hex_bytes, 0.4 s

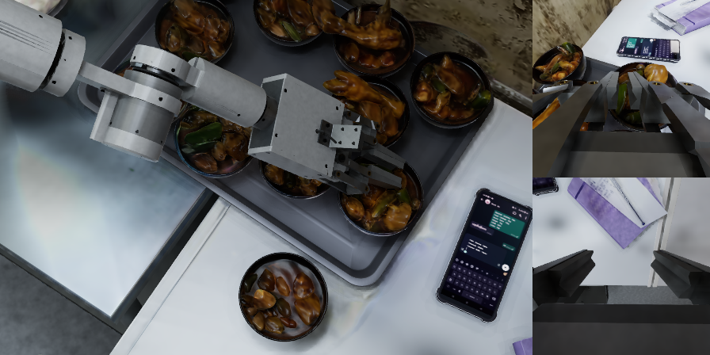R 353 865 -27, 1 100 3, 84 1 -54, 74. L 151 969 365, 74 67 -8, -19 11 -98, 12. Camera 1043, 0 94 34, 100 0 0

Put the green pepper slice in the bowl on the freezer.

80080080080080080000083B8007A5800800800DAA
